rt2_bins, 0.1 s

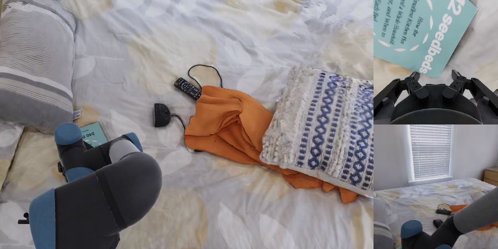R 375 460 35, -21 10 -97, -45 -89 1, 85. Camera -15 35 1208, 50 6 -86, 12 -99 0

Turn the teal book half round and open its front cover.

0 130 126 132 127 127 131 0
